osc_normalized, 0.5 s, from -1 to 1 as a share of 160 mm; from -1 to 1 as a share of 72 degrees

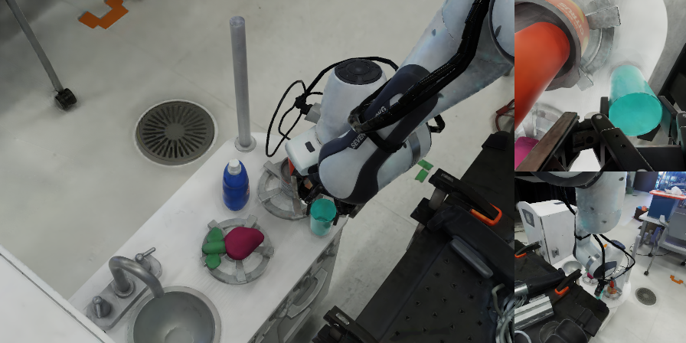R 527 -94 65, -5 16 -99, -94 -34 -1, 48. Camera 233 424 1146, 35 -40 -85, -75 -66 0

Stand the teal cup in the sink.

[0.072, 0.587, 0.075, 0.002, 0.004, -0.135, 0.82]
